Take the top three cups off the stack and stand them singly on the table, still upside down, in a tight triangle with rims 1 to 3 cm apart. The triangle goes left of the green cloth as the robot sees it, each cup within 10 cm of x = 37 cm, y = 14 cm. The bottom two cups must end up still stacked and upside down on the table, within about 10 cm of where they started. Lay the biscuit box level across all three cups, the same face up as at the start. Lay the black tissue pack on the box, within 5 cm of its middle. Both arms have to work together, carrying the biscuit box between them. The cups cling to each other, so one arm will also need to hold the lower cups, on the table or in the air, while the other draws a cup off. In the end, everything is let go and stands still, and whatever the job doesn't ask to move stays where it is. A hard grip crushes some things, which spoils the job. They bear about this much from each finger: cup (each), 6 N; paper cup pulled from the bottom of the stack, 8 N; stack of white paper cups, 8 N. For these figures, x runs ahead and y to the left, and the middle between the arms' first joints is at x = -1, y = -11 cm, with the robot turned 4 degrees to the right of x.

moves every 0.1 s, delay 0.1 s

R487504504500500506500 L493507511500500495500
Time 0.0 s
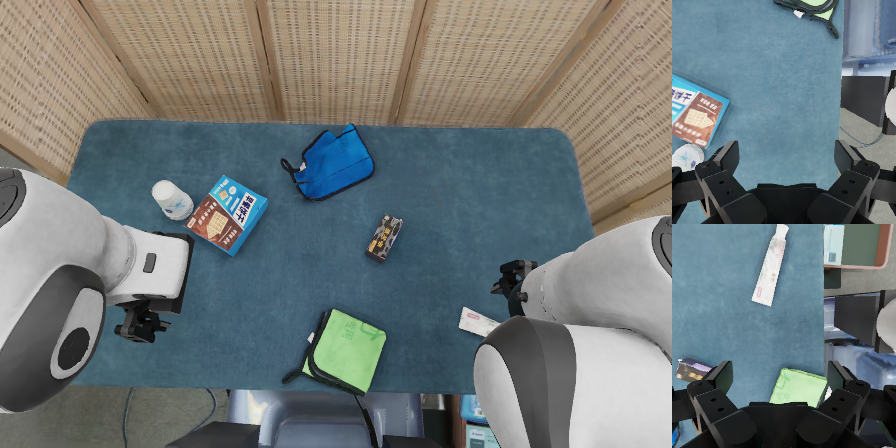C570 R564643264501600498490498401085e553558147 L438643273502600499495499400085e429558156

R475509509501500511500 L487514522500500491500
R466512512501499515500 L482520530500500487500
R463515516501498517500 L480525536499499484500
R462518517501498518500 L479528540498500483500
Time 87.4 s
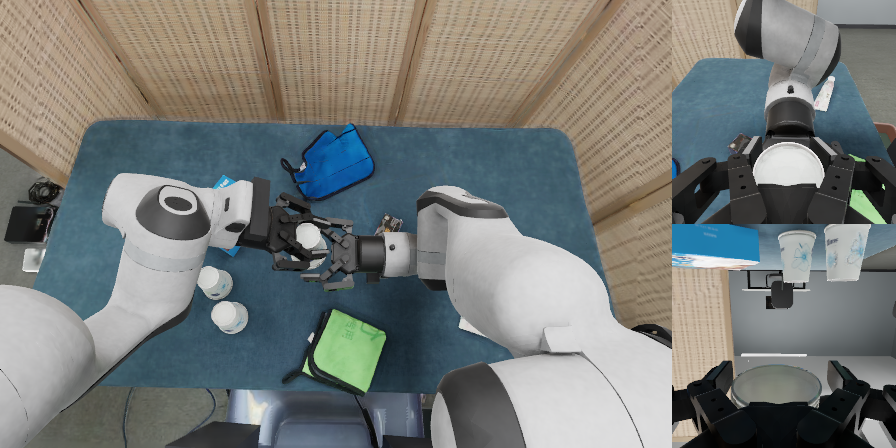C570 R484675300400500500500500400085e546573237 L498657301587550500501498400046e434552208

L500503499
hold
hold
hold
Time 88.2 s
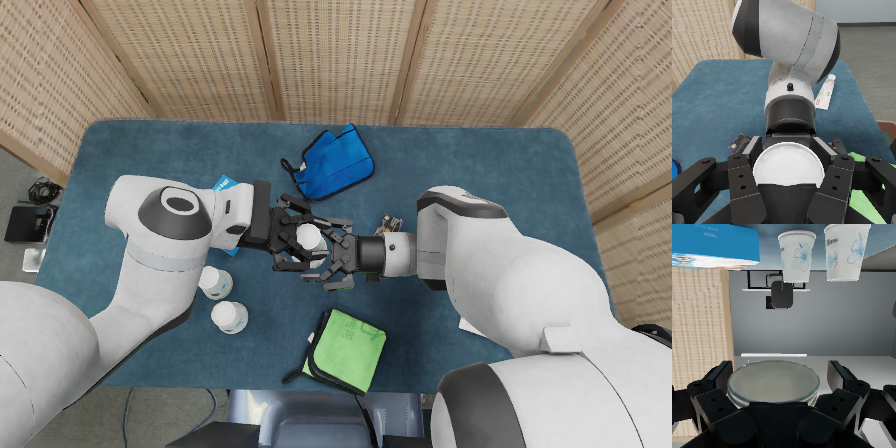C570 R484675300400500500500500400085e546573237 L498658301587550500500500400046e434552208

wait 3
L502498497
L504497496
L506495496
L506494495
L504494496
L502494497
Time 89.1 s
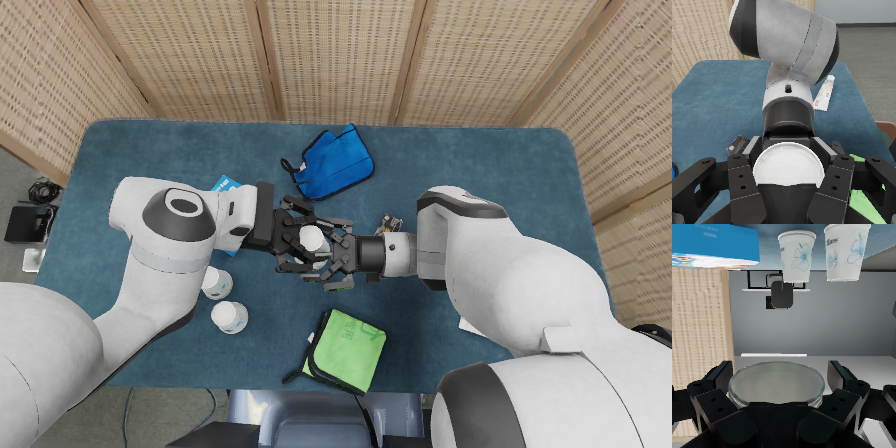C570 R484675300400500500500500400085e546573237 L500658300587549500500500400046e435552208

L501495497
L500495497
L501495497
L501495497
L501495497
L500496498
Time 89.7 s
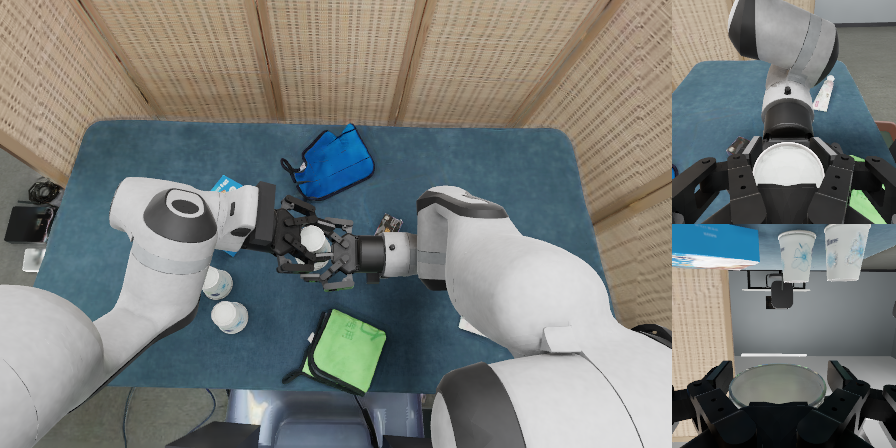C570 R484675300400500500500500400085e546573237 L500658300587550500499501400046e435552208

L500497498
hold
hold
hold
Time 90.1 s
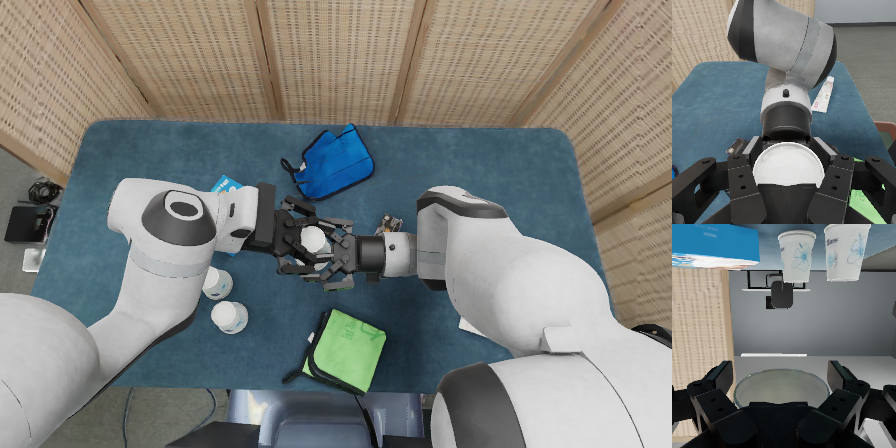C570 R484675300400500500500500400085e546573237 L500657299587550500500501400046e435552206

hold
hold
hold
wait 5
L498501501
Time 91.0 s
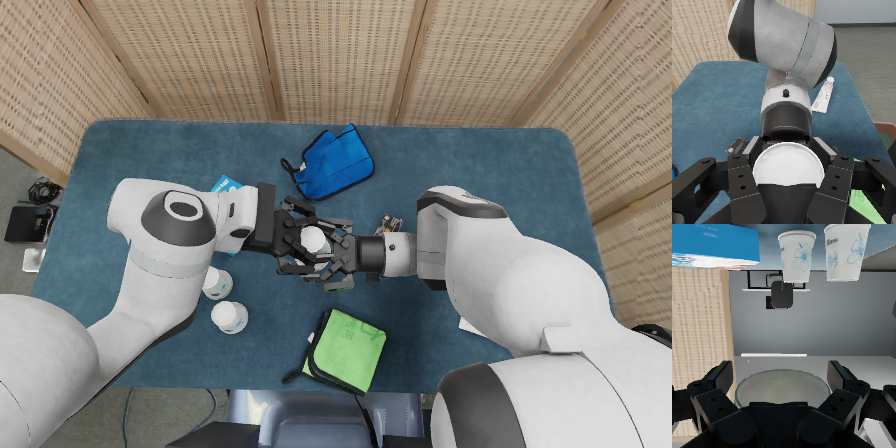C570 R484675300400500500500500400085e546573237 L500657299587550500500500400046e434552206

L497501501
L497501501
L498501500
hold
hold
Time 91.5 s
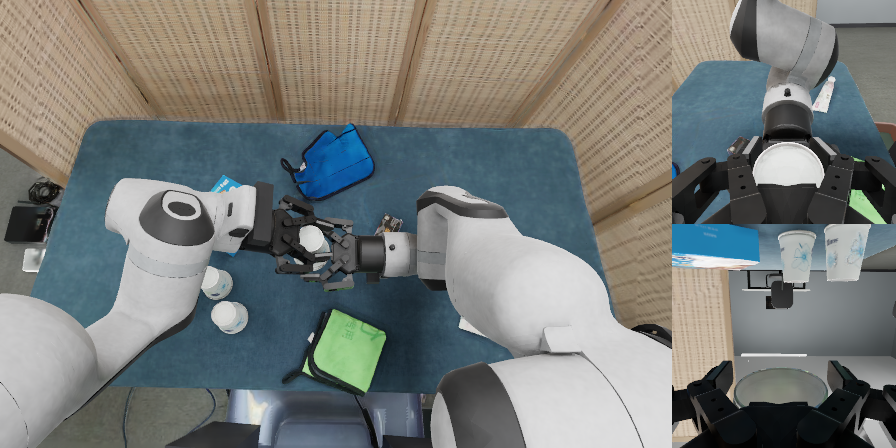C570 R484675300400500500500500400085e546573237 L500657300587550501501500400046e434552206

hold
L500502499
hold
hold
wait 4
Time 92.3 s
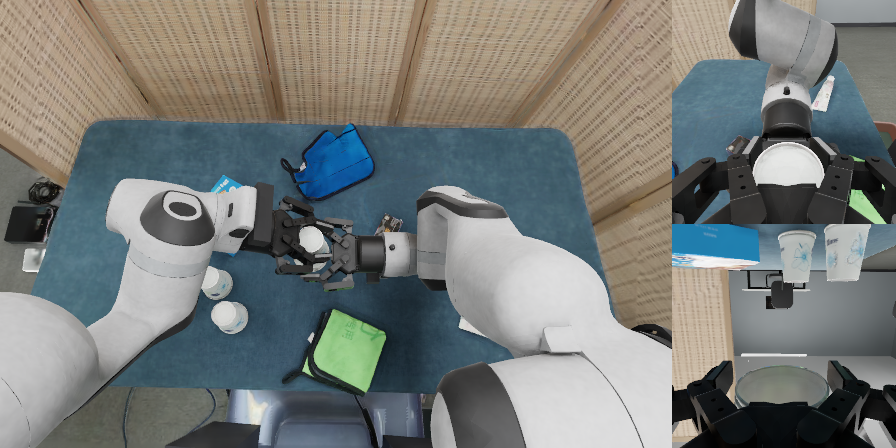C570 R484675300400500500500500400085e546573237 L499657300587550500501500400046e434552206

hold
R500500499500500500485
R500500499500500500485
R500500499500500500488
hold
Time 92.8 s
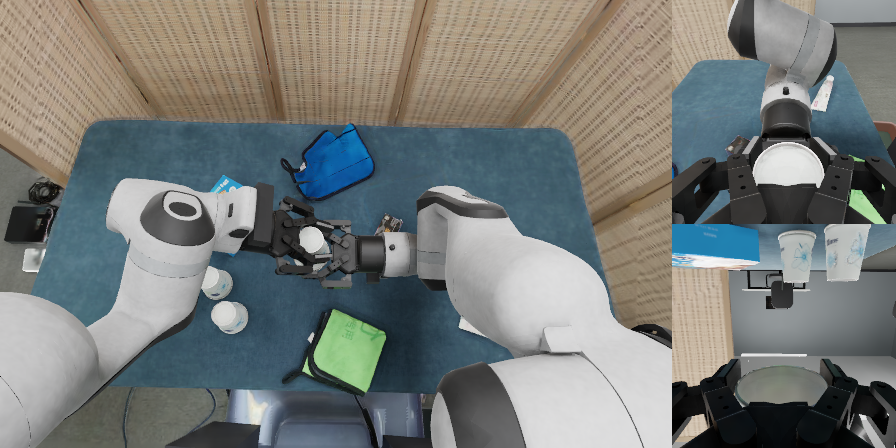C570 R484675300400500500500500400070e546573237 L500657299587550500500500400046e434552206

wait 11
L500500503
L500500505
L500500505
L500500505
L500501504
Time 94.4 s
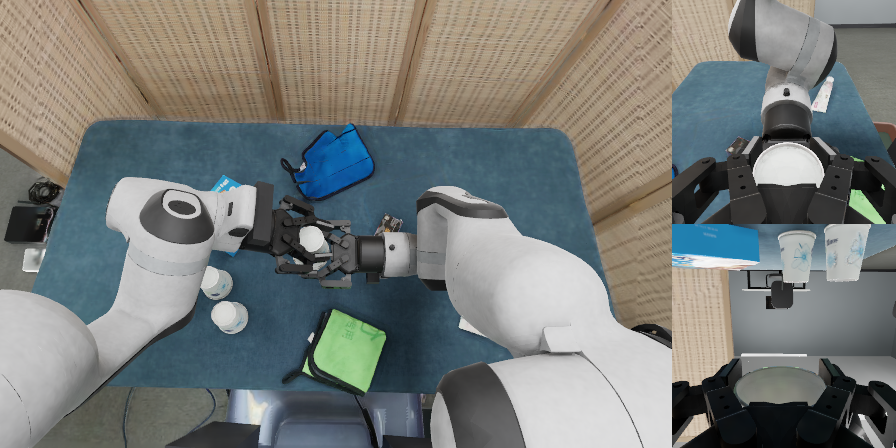C570 R484675300400500500500500400070e546573237 L500657300587549500500500400046e434552207

L500501503
L500499502
L499498501
L499495499
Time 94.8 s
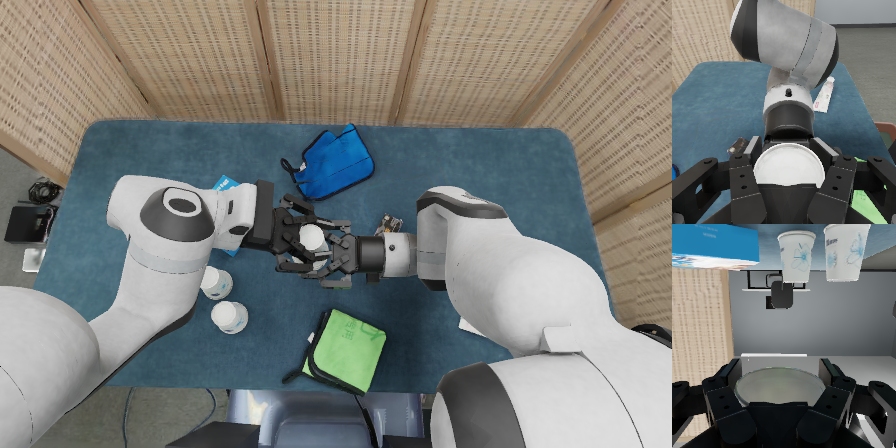C570 R484675300400500500500500400070e546573237 L500657300587549500500500400046e435552207

L499493499
L500488498
L500482497
L500472496
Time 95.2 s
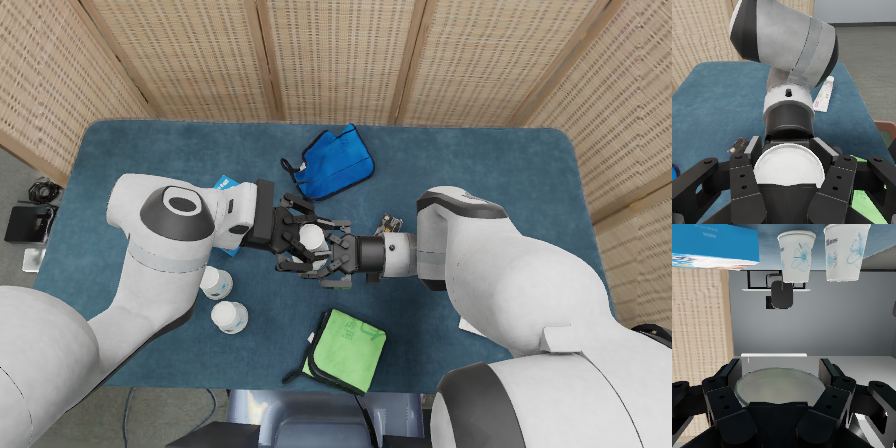C570 R484675300400500500500500400070e546573237 L500656301587550500499501400046e434552207

L499464496
L499451495
L499442494
L494434492
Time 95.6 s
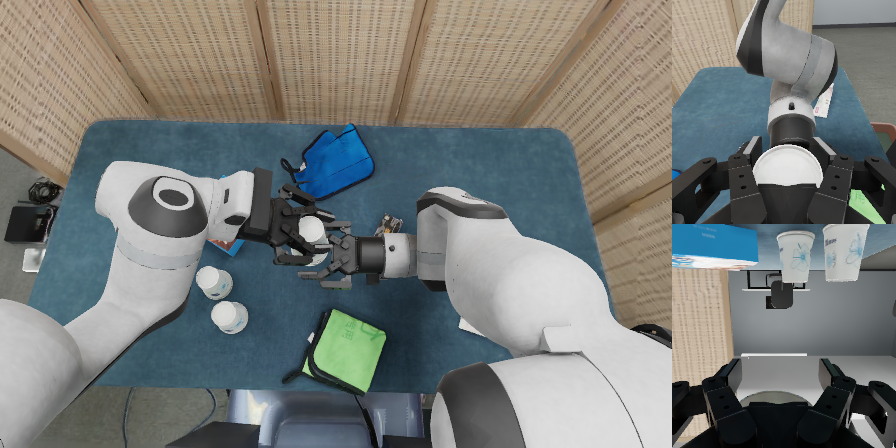C570 R484675300400500500500499400070e546573237 L500648302587550500499501400046e434551203

L489429491
L489447491
L492467491
L496486491
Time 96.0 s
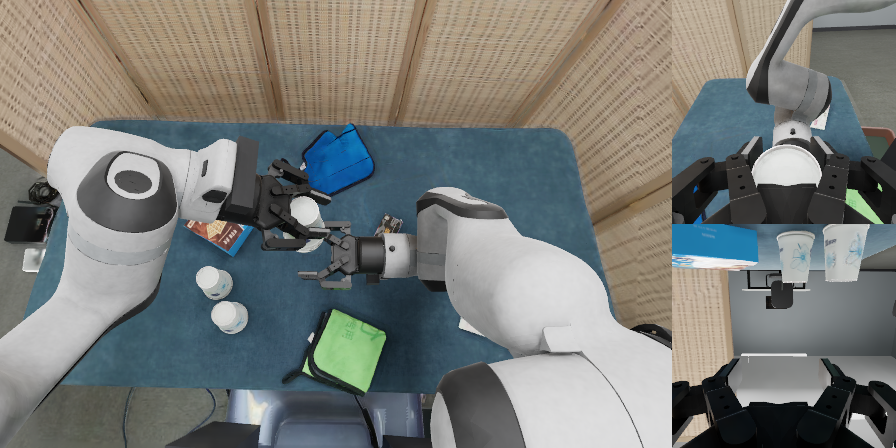C570 R484675300400500500500500400070e546573237 L498630302587550500499502400046e432550194

L499497491497499500500
L500500492497499500500
L500500492
L500499494
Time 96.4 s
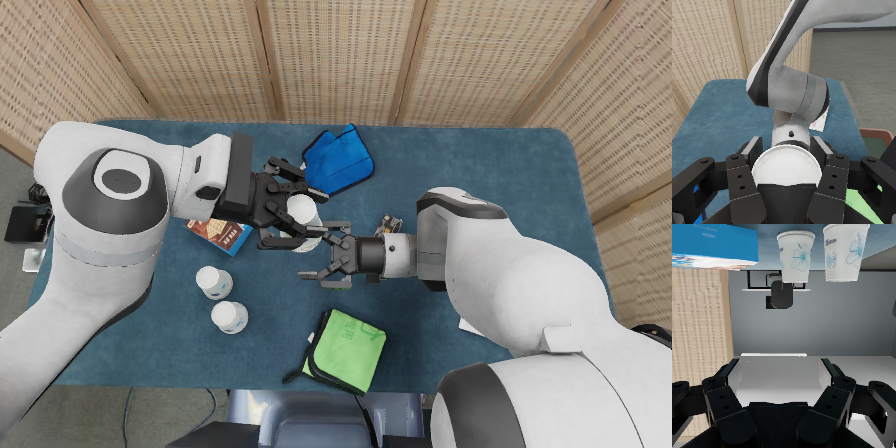C570 R484675300400500500500500400070e546573237 L497629301587550500499501400046e431550191

L500498495
L500497496
L501498497
L501499498
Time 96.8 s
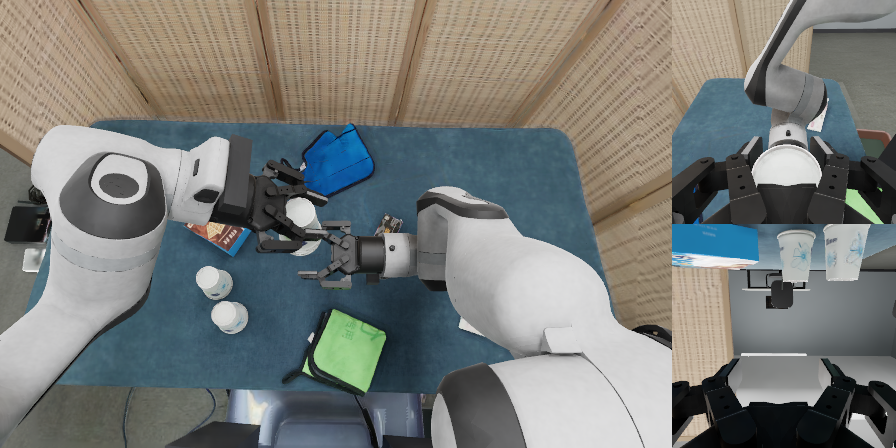C570 R484675300400500500500500400070e546573237 L497628300587550500500500400046e431550190

hold
hold
L500501502
L500501502
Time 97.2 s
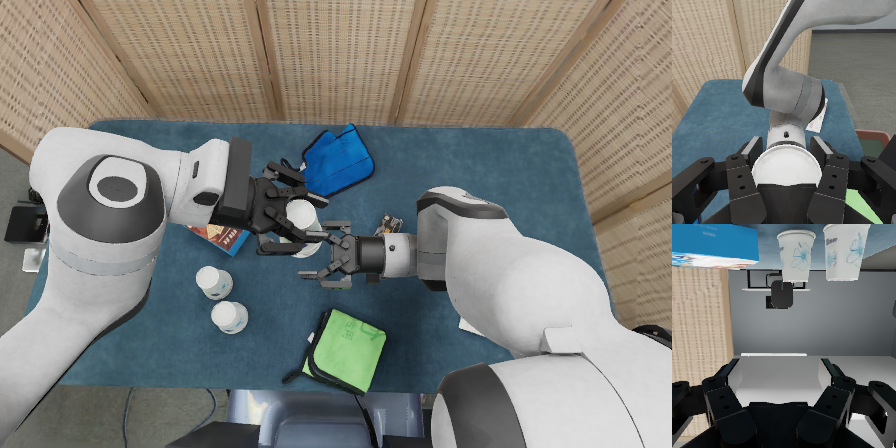C570 R484675300400500500500500400070e546573237 L497628299587550500500500400046e431550190

L500501502
L500501502
L500501502
L500501502
L500501502
L500501502
L500501502
L500501502
L500501502
L500501502
L500501502
hold
R500501501500500500515 L502515502
R500501501500500500515 L503528502
R500501501500500500513 L504540502
L504544502
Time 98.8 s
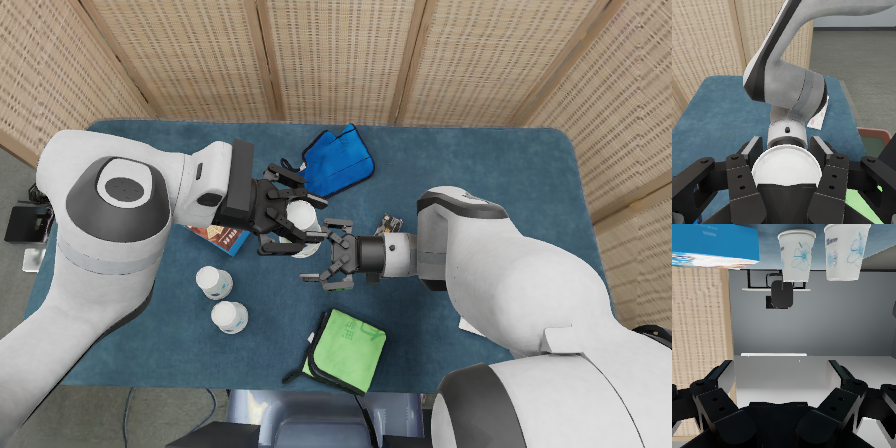C570 R484675300400500500500500400083e546573237 L497632300586551500500499400046e431550192

L505539502
L504526502
L504519502
L504514502502500498500
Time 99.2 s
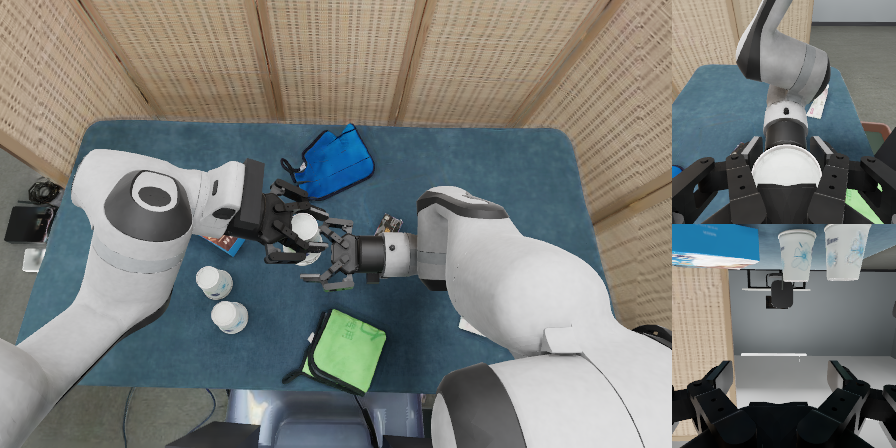C570 R484675300400500500500500400085e546573237 L497644300585552498499498400046e432550198

L504513502502499497500
L504512502502499497500
L504512502502499497500
L504511501502499498500
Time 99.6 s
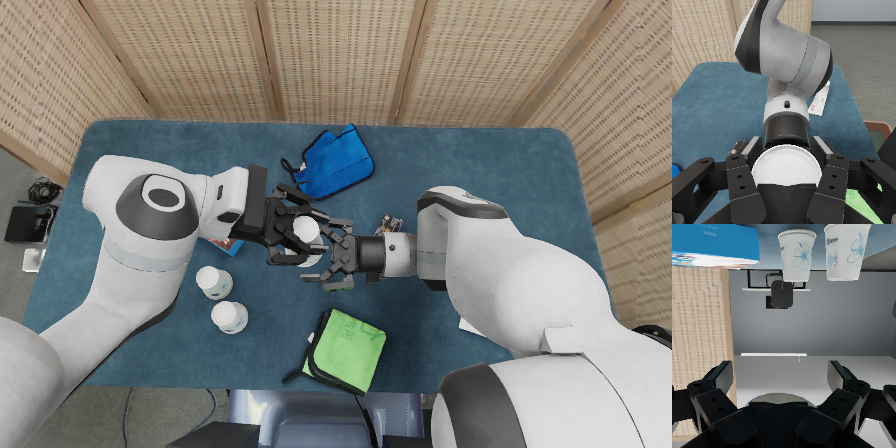C570 R484675300400500500500500400085e546573237 L498648300586552498499498400046e433551201

L504510501502499498500
L504509501502499498500
L504507501502499497500
L503504501502499497500
